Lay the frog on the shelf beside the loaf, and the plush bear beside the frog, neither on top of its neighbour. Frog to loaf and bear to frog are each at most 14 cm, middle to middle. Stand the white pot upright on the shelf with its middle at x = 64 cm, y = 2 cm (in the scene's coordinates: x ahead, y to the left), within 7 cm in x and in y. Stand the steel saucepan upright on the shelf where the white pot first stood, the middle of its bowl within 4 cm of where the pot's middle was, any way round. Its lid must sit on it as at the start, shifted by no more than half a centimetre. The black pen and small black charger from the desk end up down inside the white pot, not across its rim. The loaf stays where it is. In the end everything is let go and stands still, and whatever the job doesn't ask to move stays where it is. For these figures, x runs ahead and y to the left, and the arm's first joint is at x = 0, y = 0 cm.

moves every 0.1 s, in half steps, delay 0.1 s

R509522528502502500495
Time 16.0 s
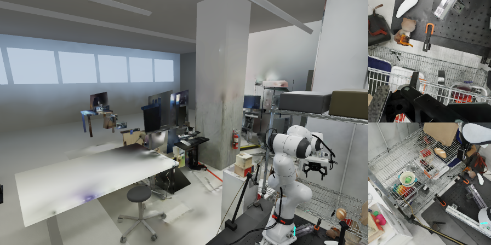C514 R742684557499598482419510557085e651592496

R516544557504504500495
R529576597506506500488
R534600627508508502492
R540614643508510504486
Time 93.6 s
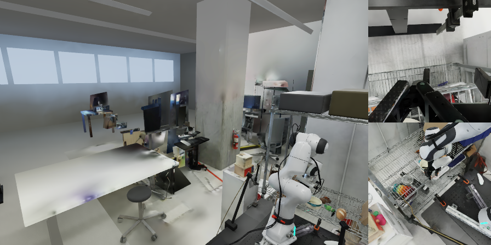C514 R739750599460592502452477585064e706603540

R333490469493590524506
R337490469491590526508
R343490467489590528500
R347490469487588532500
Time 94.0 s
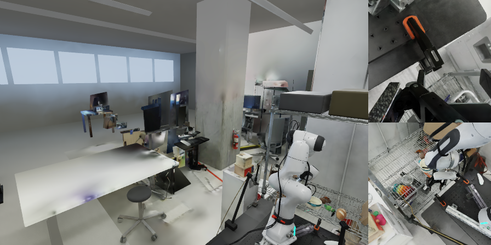C514 R710751597448583521502477597074e698598537

R351492470485586534500
R351496472483582536500
R351500474481580537500
R363506476481570533500
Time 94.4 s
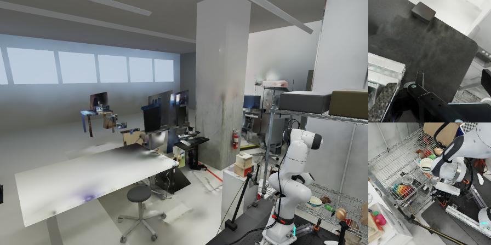C514 R687752594444574537543488589074e693596537

R373508480483560530500
R398506485485548524500
R416506490489538518500
R450502495494526512500
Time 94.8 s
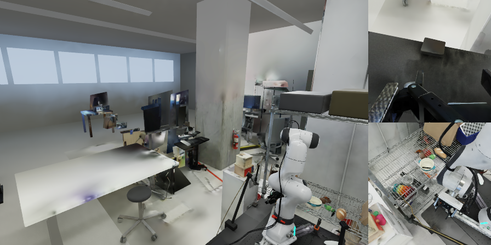C514 R671754591444570545563501578074e690596538

R474500499498516506500
R490498502500510504500
R494498504500508502500
R494498504500508502500
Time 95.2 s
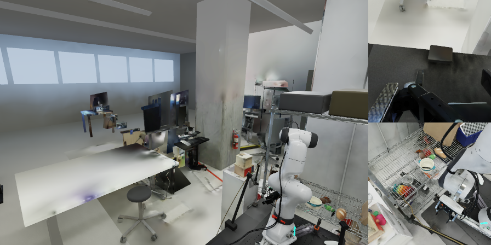C514 R670754591444570546565502576074e689596539

R494498502500506502500
R494498500
hold
hold
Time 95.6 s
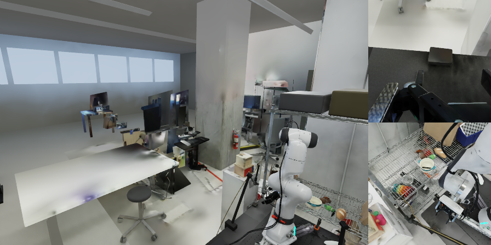C514 R669754591445569547567503574074e689596539

hold
hold
hold
hold
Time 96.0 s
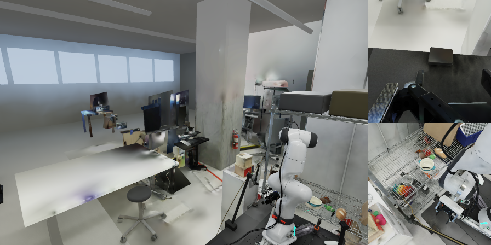C514 R669754591445569547567503574074e689596539

hold
R488506508500502500500
R473514517502504500500
R453530527502506500500
R437546532500508500500
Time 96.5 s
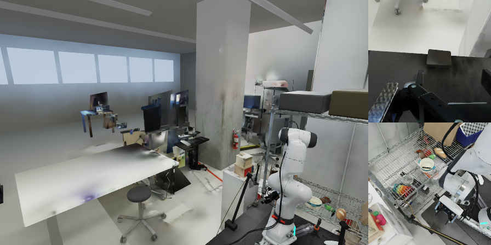C514 R667754593447568550569501572074e689597541

R437558534498506500500
R445568534496506500500
R459568531494502500500
R469568527494500500500
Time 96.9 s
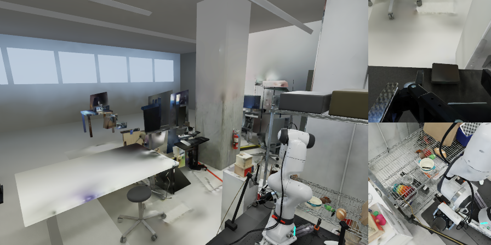C514 R658760598449567554572500569074e692602549

R479560521494500500500
R487552518494500500500
R494544510494500500500
R498536506494498500500
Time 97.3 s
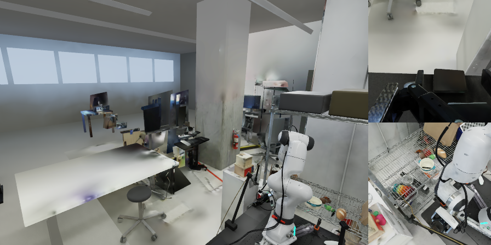C514 R656765601449567554572500569074e696606555

R498532502494498500500
R500528500494498500500
R498524500494498498500
R498522500494498498500
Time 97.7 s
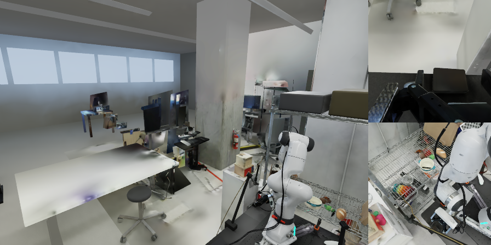C514 R656767601449567554572500569074e698608557

R498520500494498498500
R498518498494500500500
R500518498494500500460
R500516500494500500460
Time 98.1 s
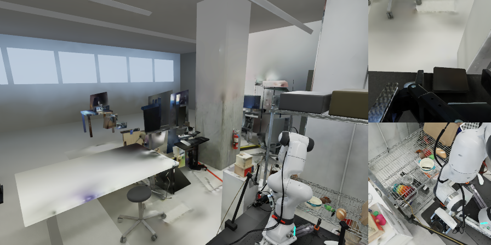C514 R656768601449568553572501569066e698609558

R498512500496500500460
R498506502498500500460
R498502500500500500460
R498498500500500500460e506500496
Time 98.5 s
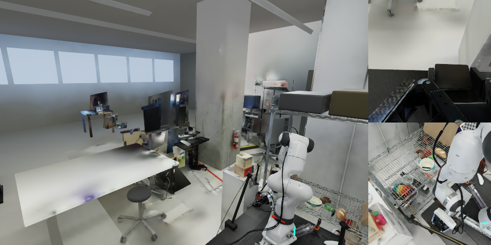C514 R656769601449569552572502569047e699610559

R498498500500500500460
R500498500500500500460
hold
hold
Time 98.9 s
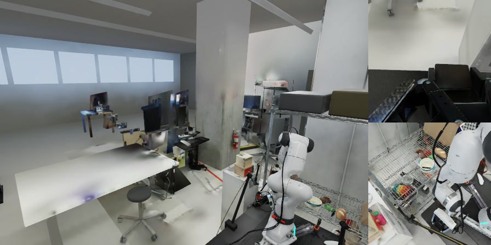C514 R655769601449569551572501569047e699610559

hold
hold
hold
hold
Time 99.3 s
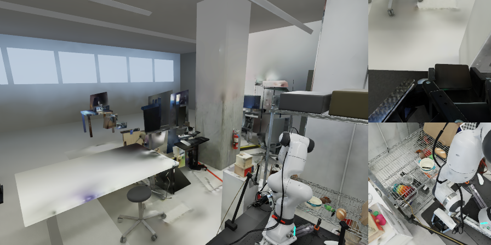C514 R655769601449569552572502569047e700610558

hold
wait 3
R510478488
R521458479
R543438463
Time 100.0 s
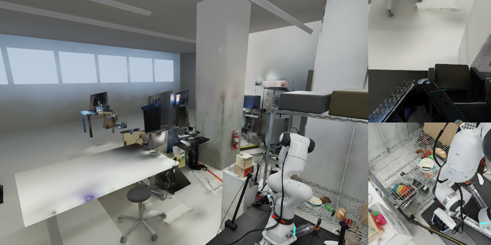C514 R656769601449569552573502569047e700609556

R561420452502498498490
R569418452
R567424454504500498490
R539440467
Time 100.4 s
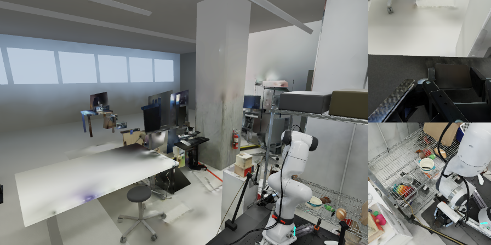C514 R668761594451570552572499569047e697602547

R515456478
R496470488
R488478494
R488480498502498506490
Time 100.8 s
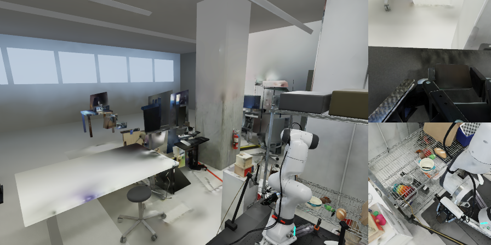C514 R670758592452570552572498569047e693598542

R488482500502498506490
R492484500
R496488500
R498492498
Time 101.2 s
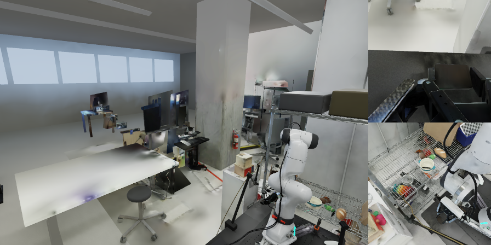C514 R669756592450568553572499570047e692597541

hold
hold
hold
R498504502
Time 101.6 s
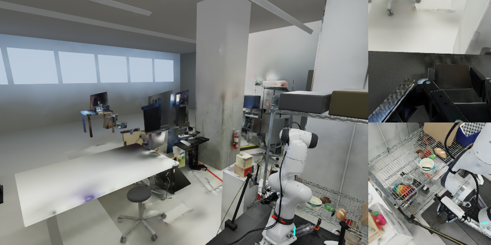C514 R668756592450568553572499570047e690596540

R500504502
R502504502
R502504502
R502504502
R500504502
R500504502
R532486513502498498490
R563468524504496496490
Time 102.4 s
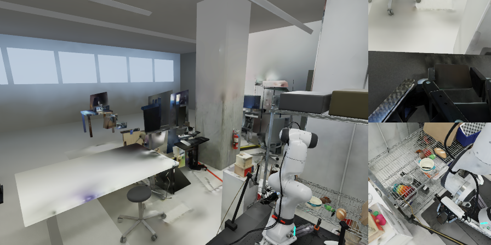C514 R669755592449569552571499570047e690596539

R611450537506494492490
R647436546510494490490
R671436547510492486490
R679444545508488486490
